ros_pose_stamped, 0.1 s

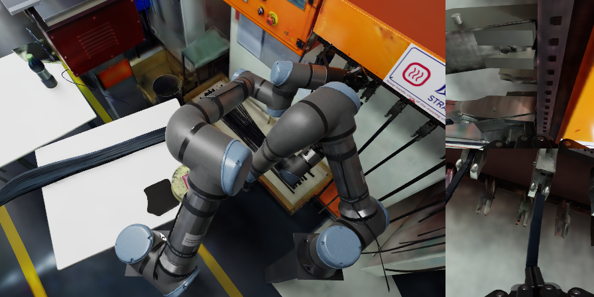R 453 -433 319, 54 -71 45, -84 -49 23, 6. L 465 -427 516, -1 -99 -14, 0 -14 99, 0. Camera -137 39 1172, 48 1 -88, 2 -100 0
right_pose: {position: {x: 0.4529, y: -0.4327, z: 0.3195}, orientation: {x: 0.497, y: -0.170, z: 0.707, w: 0.473}}
right_gripper: {position: 0.0055}
left_pose: {position: {x: 0.4653, y: -0.4271, z: 0.5164}, orientation: {x: 0.755, y: -0.005, z: -0.002, w: 0.656}}
left_gripper: {position: 0.0000}

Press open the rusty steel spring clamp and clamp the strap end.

right_pose: {position: {x: 0.4530, y: -0.4326, z: 0.3195}, orientation: {x: 0.497, y: -0.171, z: 0.707, w: 0.473}}
right_gripper: {position: 0.0000}
left_pose: {position: {x: 0.4688, y: -0.4307, z: 0.5144}, orientation: {x: 0.755, y: -0.004, z: -0.003, w: 0.655}}
